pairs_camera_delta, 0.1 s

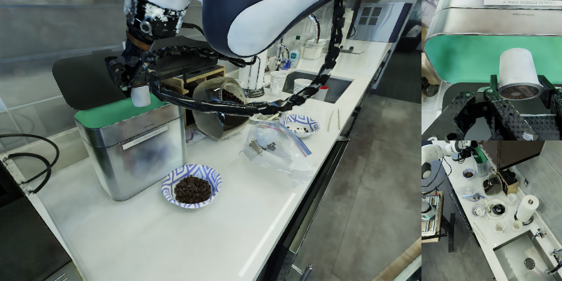R -164 -118 456, -43 45 79, -68 41 -60, 50. Camera 412, 0 -83 -55

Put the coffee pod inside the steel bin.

position x=-13 y=+36 z=+35 rotation rx=-7.0 ry=+3.2 rz=-5.1 grip=-40
